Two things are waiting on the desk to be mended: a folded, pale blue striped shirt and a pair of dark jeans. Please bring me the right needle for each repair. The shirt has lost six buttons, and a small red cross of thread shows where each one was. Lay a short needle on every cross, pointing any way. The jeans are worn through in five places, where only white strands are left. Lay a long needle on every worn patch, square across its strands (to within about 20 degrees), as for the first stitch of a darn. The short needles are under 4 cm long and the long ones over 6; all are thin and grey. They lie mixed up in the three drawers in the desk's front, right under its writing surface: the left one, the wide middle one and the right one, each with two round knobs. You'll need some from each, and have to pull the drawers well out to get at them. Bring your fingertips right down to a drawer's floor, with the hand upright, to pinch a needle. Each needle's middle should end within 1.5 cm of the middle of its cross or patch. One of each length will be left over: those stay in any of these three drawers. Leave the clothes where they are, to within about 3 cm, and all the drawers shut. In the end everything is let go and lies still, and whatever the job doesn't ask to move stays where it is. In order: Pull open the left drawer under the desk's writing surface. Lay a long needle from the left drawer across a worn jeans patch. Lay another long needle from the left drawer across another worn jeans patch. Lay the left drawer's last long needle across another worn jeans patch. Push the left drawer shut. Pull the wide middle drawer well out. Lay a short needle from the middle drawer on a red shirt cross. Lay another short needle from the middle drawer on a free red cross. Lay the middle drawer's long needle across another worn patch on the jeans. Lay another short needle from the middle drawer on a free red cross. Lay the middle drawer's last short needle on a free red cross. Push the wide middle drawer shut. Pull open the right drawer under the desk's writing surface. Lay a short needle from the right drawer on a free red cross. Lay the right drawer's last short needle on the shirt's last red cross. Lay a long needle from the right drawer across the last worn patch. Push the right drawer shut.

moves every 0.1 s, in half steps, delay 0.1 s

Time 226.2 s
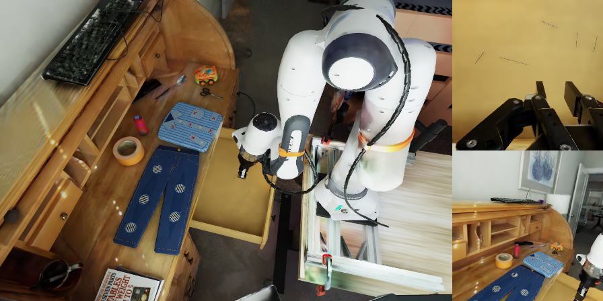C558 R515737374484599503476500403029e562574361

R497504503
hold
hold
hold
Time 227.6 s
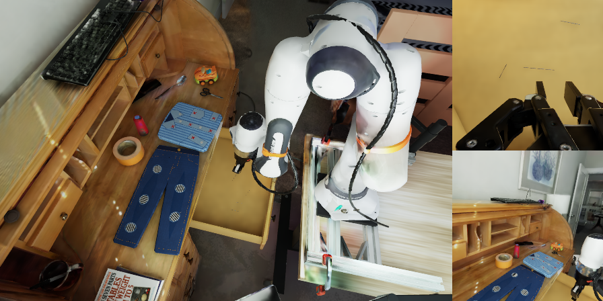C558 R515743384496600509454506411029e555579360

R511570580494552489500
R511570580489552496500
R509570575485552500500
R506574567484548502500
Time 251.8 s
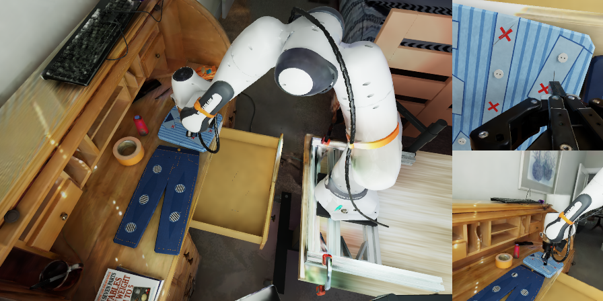C558 R465731417501600504485504401001e545591372

R477518499491498501499
R483520495491498501499
R483520493491500501499
R483516495491500501499
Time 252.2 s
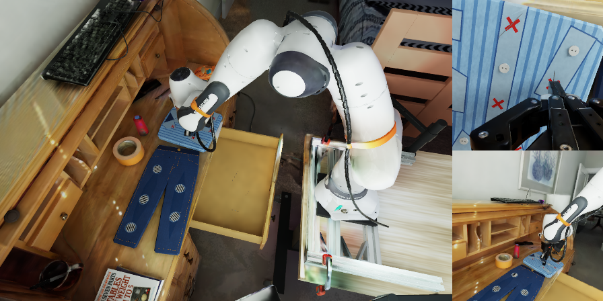C558 R464734419501600503485503401001e543594374

R483516495491500501499
R483514495493500501499
R483512493493500501499
R486506492492500503499
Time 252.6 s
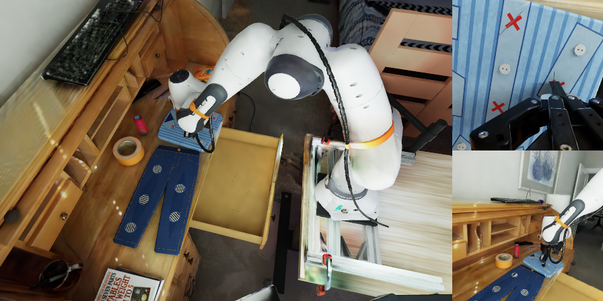C558 R463737419502600503485503401001e541596375

R486500492492500503499
R487498490492500503499e497504501
R488498491492500503499
R488498491493498501499
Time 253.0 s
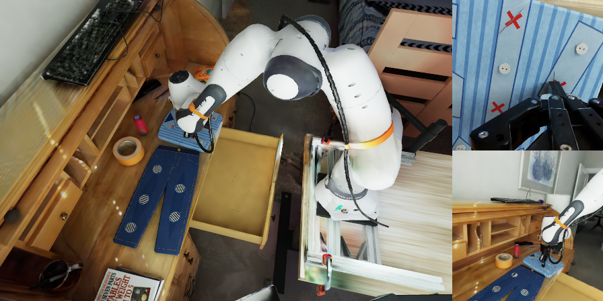C558 R463737419501600502485502401001e541596375

R490498492493498501499
R492498493
R495498491
R499498493
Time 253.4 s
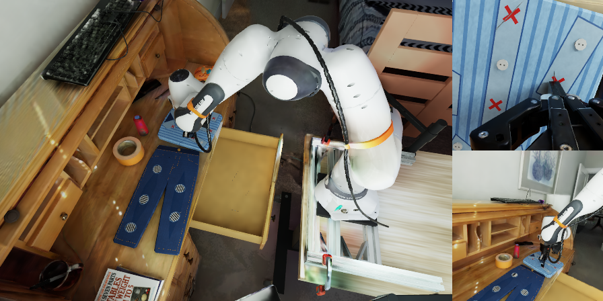C558 R461737419500600500485500401001e541597375

R500498496
hold
hold
hold
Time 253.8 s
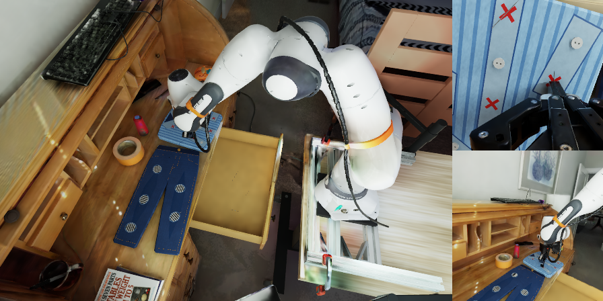C558 R461737418501600499486499401001e541597375

hold
R502500501500500500514
R502500501502500501514
R500488500502500501511
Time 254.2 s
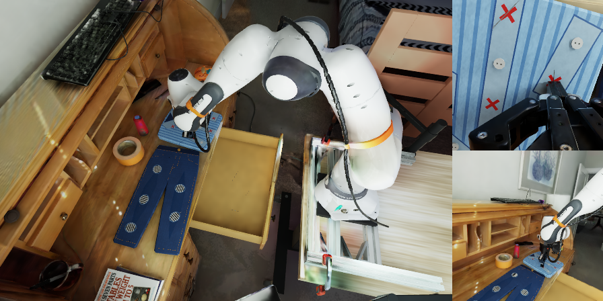C558 R461737418501600499486499401012e541597375

R500476500
R524462488499488502500
R550448477497476503500
R578448462495466502500
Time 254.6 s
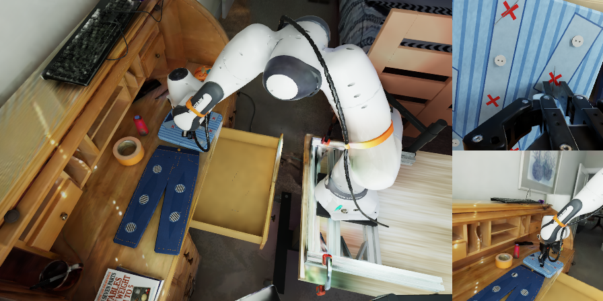C558 R461736418500600499488499401015e542596375

R600454454494460504500
R611462448496458505500
R612468446497458507500
R610472445498458510500
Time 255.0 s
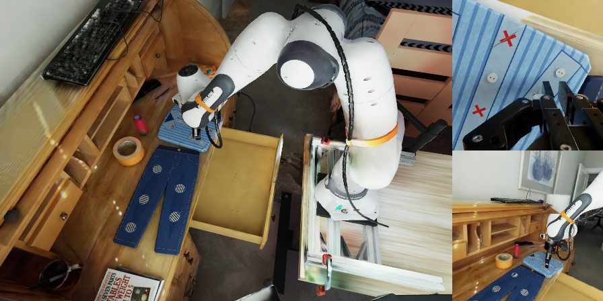C558 R473732413501600494511494401015e550588376

R610472445497458512500
R610476447497456512500
R609478449499456513500
R604494449501454513500
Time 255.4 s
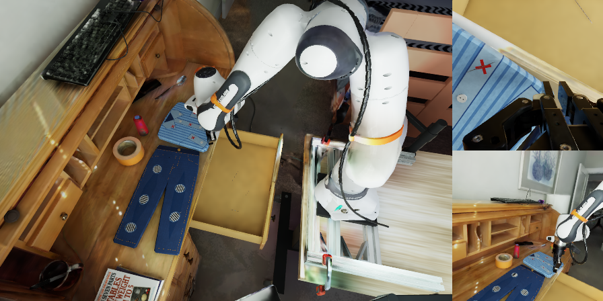C558 R485731407499600490530491405015e557582375

R600510449504452512500
R586532451504450510500
R574550454507452509500
R557564460507454509506
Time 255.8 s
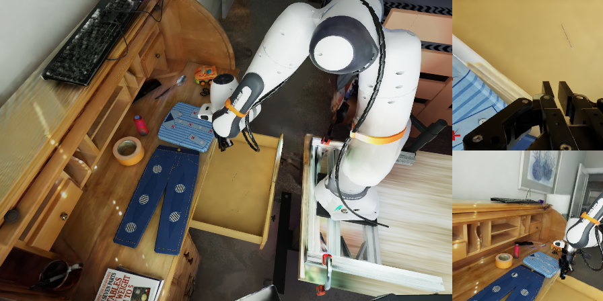C558 R498735399497599488555491417015e561579375

R544578466508456507506
R536588469508456507506
R533594472508456507500
R531598471506456507500
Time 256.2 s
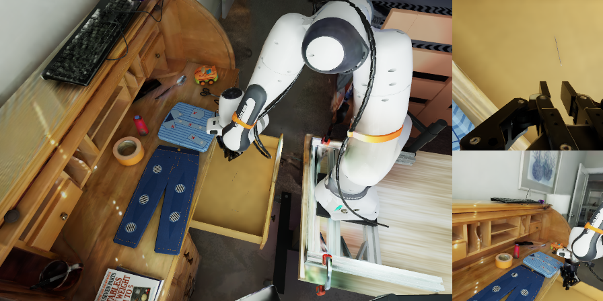C558 R504746394497599489572494431022e557584379

R529598471507458505500
R529596477511464504500
R526590484514470501500
R517570490514478501500
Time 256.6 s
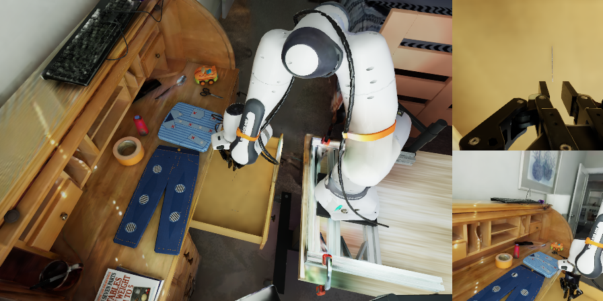C558 R508759389499600490583496445022e549592383

R509560495514484501500
R502550501513490501500
R501542507513494501500
R501538507513496501500
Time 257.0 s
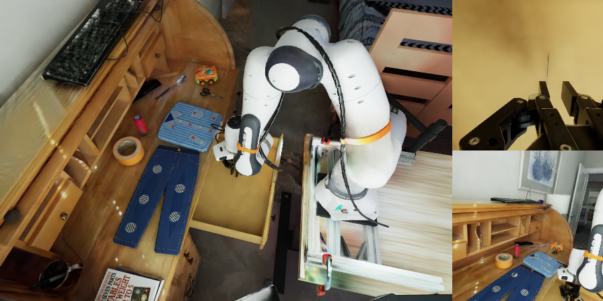C558 R510767388501600494586496450022e542599381

R500532506512498503500
R500524506510500502500
R498520506509502504500
R498518506507504503500
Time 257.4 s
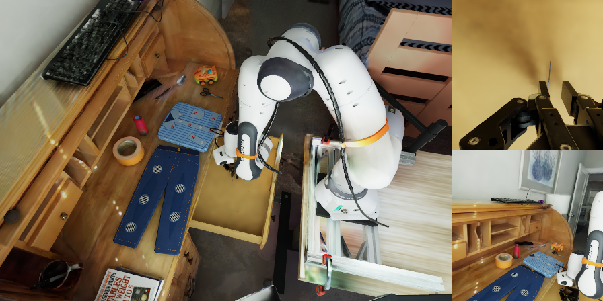C558 R511772388502600496588496452022e538603379

R496516505507504505500
R496514505507504505500
R496510505507504505500
R498512506507504505500
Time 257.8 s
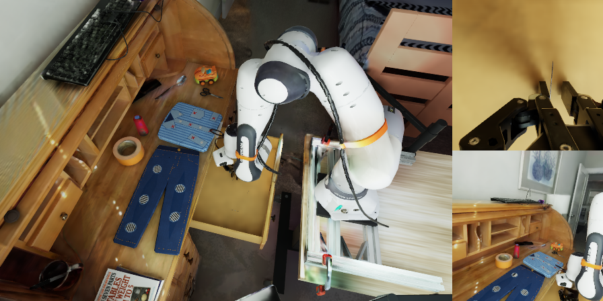C558 R510773388502600497588496452022e537605379

R499512504507504505500
R499512504507504505500
R500512504506504502500
R501512503506504502500
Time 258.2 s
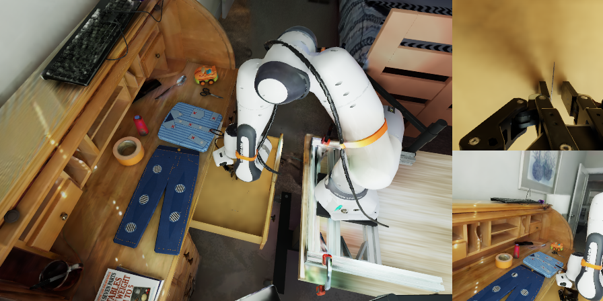C558 R510773388502600497588497452022e537605379

R501510503506504502500
R501510503506504502500
R501510503506502502500
R501510503
R501510503
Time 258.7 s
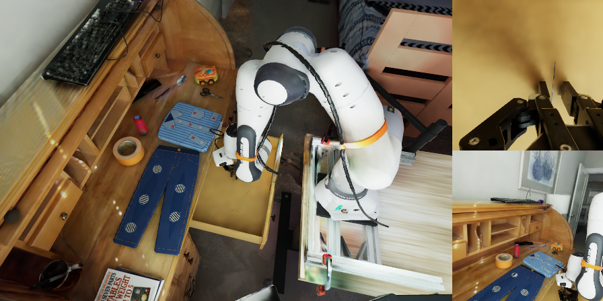C558 R510773388501600498587498451022e536605378

R504510501
R506510500
R506510500
R506510500
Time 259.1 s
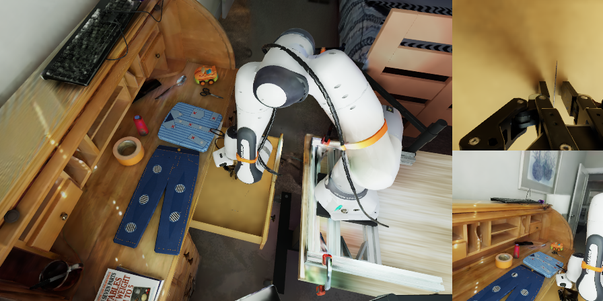C558 R509773389500600500587500451022e536605377

R506510500
R506510500
R506508500500500500477
R506508500500500500477
R506502500500500500481
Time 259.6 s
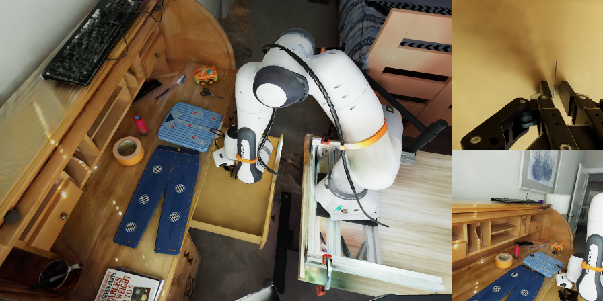C558 R510773388500600500587500451009e536605377

R504502501500500500491
R503496503
R501496503
R501482503
R501466503
R501434503
R501400503
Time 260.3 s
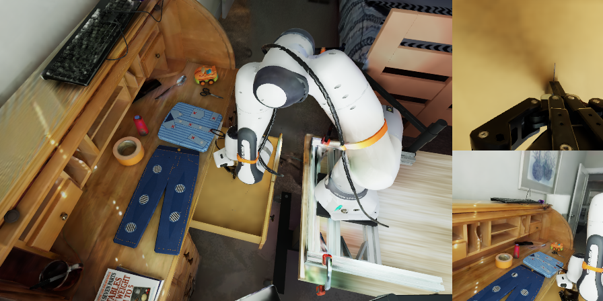C558 R510773388500600500587500451000e537603377

R504370501
R510348496
R516338491
R522336489
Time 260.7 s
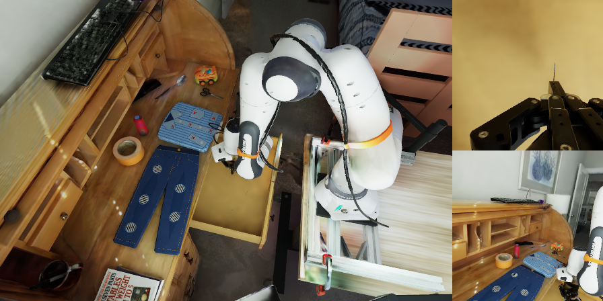C558 R507763390499600501587502450000e541596375

R526370489
R529408488
R529440486
R529462488
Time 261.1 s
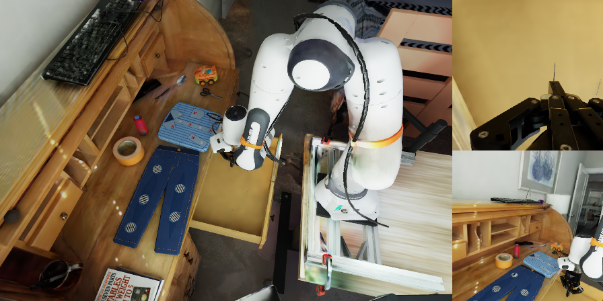C558 R507749390498600501587502450000e551584370

R526470489
R522470489
R514470493
R505470498
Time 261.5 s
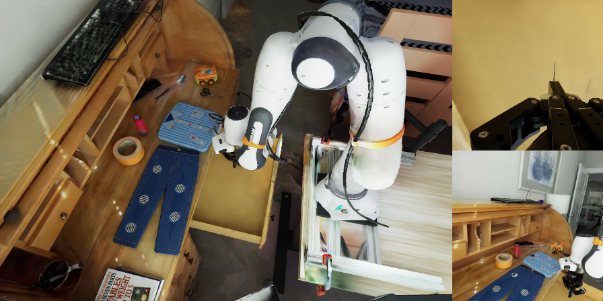C558 R510748388501600500587499451000e553582369

R499476502
R497484503
R497494503
R496502500
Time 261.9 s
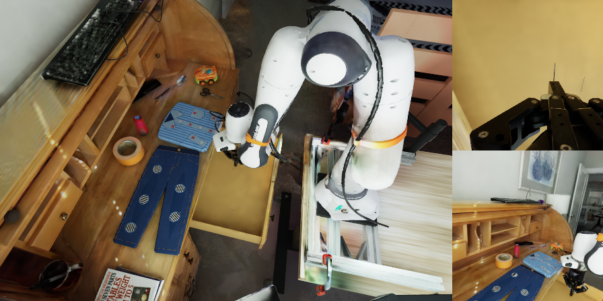C558 R511744388500600500587500451000e556580368

R496506499
R496508499
R497508501
R497508501
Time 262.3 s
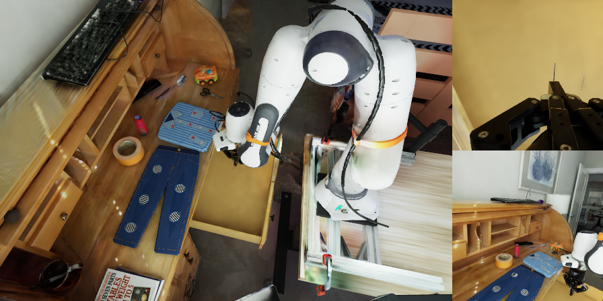C558 R511744388500600500587500451000e556580368

R497508501
R497508501
R497508501
R497506503
R495504502
R492502503
R494500504
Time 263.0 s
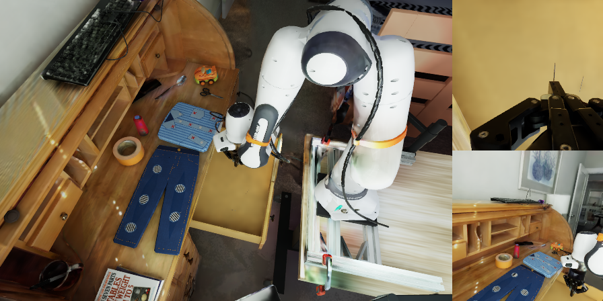C558 R511745388501600499587499451000e556580369

R495500502
hold
hold
hold
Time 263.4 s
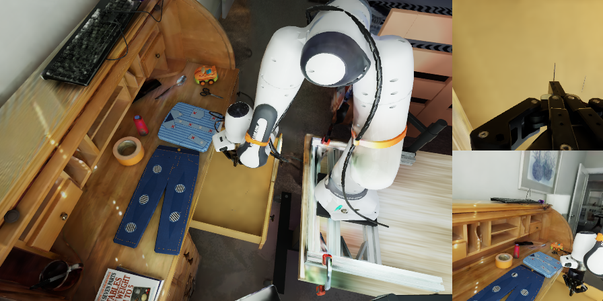C558 R510745388501600500587499451000e556580368

hold
R482478491500516500500
R464458481498530499500
R449438471498540499500
R442420462496546499500
R440414457496548499500
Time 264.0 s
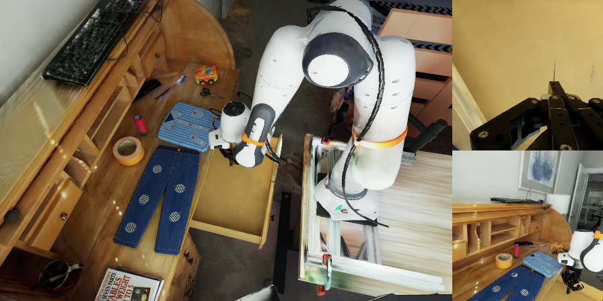C558 R505742387500600500579500439000e556579367

R444416456496550499500
R444428456496550499500
R442440455497552497500
R439458454497552497500
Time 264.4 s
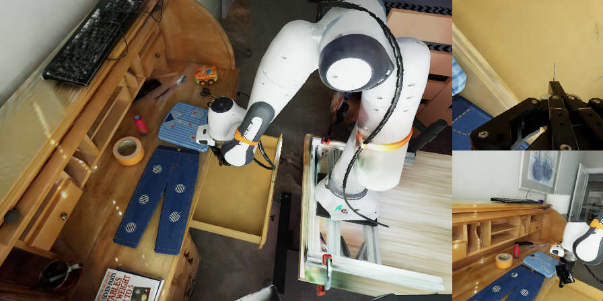C558 R493731381498600499559500420000e560576360

R435470453498550495500
R431484451498550495500
R429496452498548495500
R424506453498548495500
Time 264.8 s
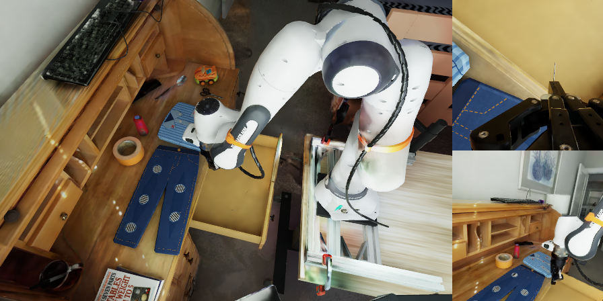C558 R483727374498600499537500407000e558576357

R423514454498548495500
R421516456498548495500
R421516456499548493500
R419514455499546493500
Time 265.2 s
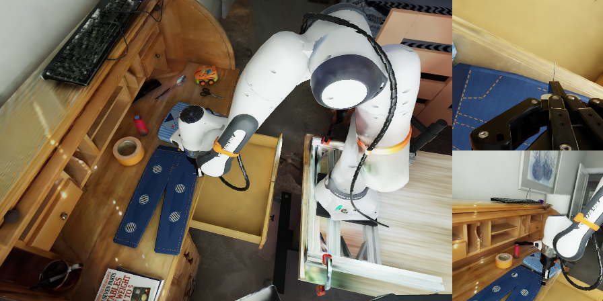C558 R471728368498600500514500401000e552580354

R420512453499546493500
R441510466498534495500
R448510468498530495500
R453512473498528495500
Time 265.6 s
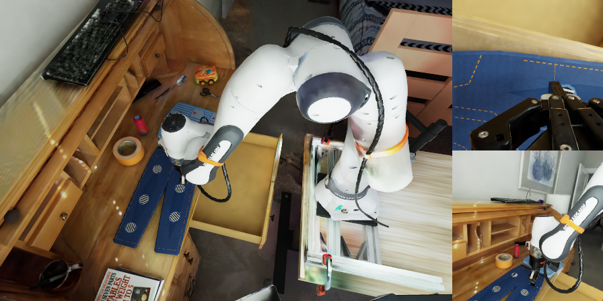C558 R461730363498600500495500400000e546585350

R455510473498528495500
R467506476498520495500
R478514480498514495500
R487518484498510495500
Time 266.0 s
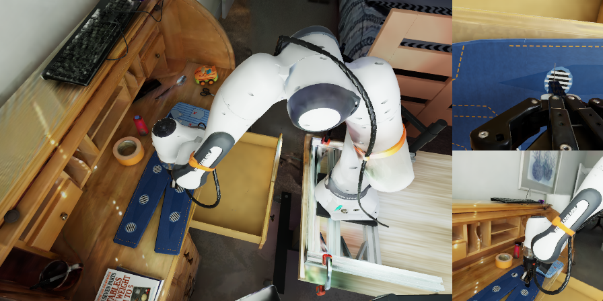C558 R455732360498600500484500401000e542588349

R492520488498508495500
R494520489500506496500
R494518489500506496500
R493516486499506497500
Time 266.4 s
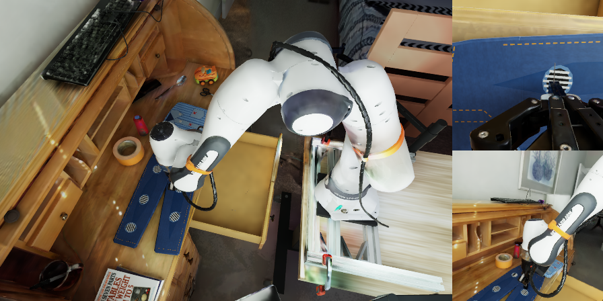C558 R455735360499600500481500402000e540590348

R493516486
R492512488
R491506490
R493502491
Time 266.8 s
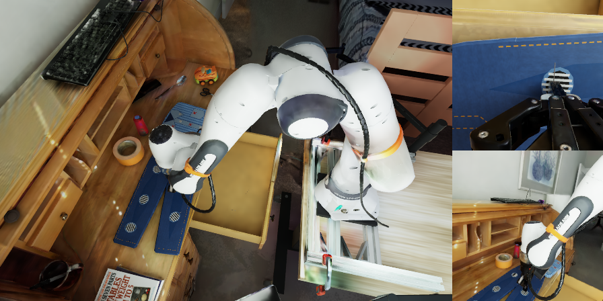C558 R454738359500600500480500402000e539592348

R493498491
R496498490
R496496490
R497498492
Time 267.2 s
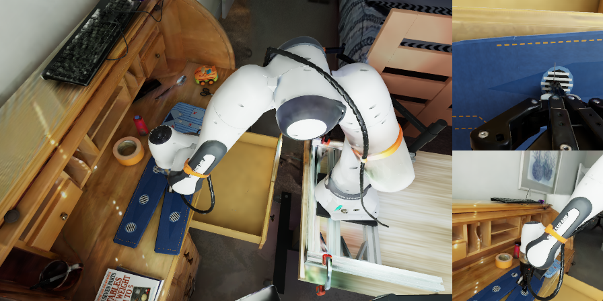C558 R454738359500600500479500402000e538593348

R500498496
hold
hold
hold
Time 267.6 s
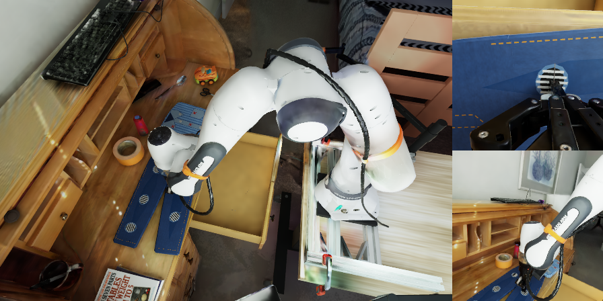C558 R453737358499600500478500402000e538593347

hold
hold
hold
hold
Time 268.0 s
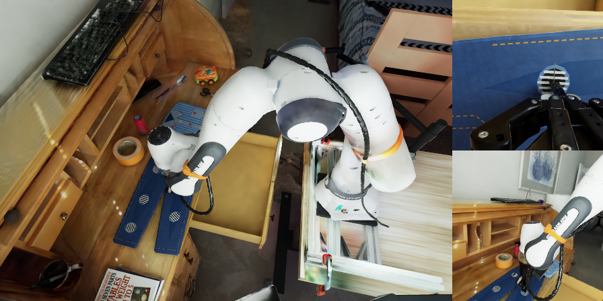C558 R453738358500600500479500402000e538593347

hold
hold
R500500500500500500515
R500500500500500500515
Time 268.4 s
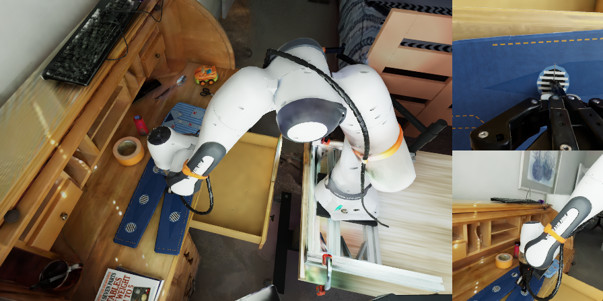C558 R453738358500600500479500402002e538593347

R500490500500500500511
R500478500
R523460496
R549444491
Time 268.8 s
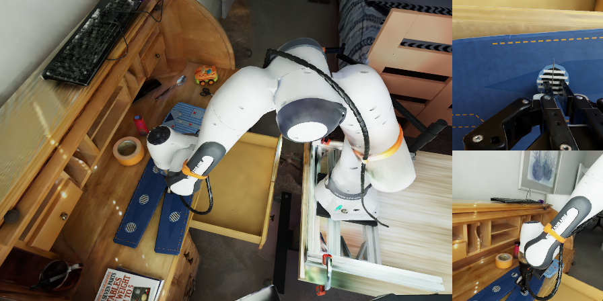C558 R453737358500600500479500402014e539591346

R579450486503502499500
R604460481
R618472478
R623482478
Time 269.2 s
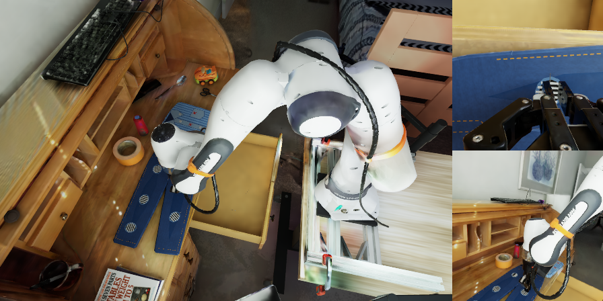C558 R462733356503600499480500402014e544587346

R620490481505504504500
R617496482507504505500
R613504482506504507500
R609512481506504507500
